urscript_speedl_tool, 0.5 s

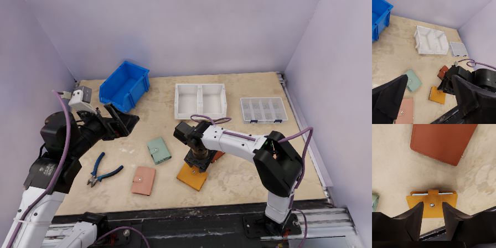R 37 817 317, 10 99 13, 85 -1 -53, 36. L -194 540 363, 41 26 87, 82 -52 -23, 84. Camera 864, -1 84 54, 100 1 0

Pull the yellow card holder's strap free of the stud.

speedl(in_tool([-0.002, 0.000, 0.011, 0.00, 0.00, 0.00]), a=5) # right
rq_move(142) # right
speedl(in_tool([0.000, 0.000, 0.000, 0.00, 0.00, 0.00]), a=5) # left
rq_move(0) # left
